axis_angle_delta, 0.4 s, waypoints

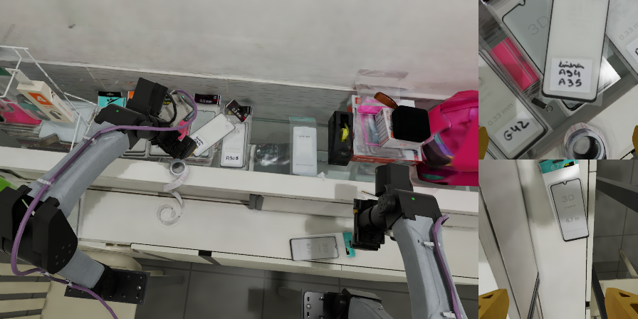R 200 -322 104, 0 1 -100, -100 6 0, 61. L 396 170 126, 34 -26 -90, -60 -80 1, 93. Camera 54 -26 879, 36 2 -93, 10 -99 1

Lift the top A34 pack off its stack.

right position: 4.0 -5.8 1.2; rotation: 0.00 0.14 -0.99 4.7; gripper: 6.0
left position: 2.3 -2.9 -2.3; rotation: -0.29 -0.39 -0.87 6.8
